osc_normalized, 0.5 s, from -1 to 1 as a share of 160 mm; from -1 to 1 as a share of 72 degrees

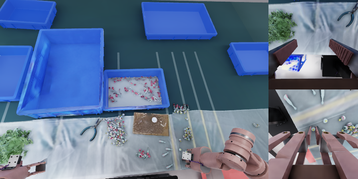R 360 -188 25, 1 -1 -100, 94 -34 1, 11. L 390 452 129, 27 3 -96, 1 -100 -3, 81. Camera 388 105 755, 43 -8 -90, -6 -100 6

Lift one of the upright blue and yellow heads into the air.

[-0.002, 0.005, 0.127, 0.015, -0.001, 0.007, 1.00, 0.032, -0.080, 0.021, -0.008, -0.022, -0.056, -0.99]
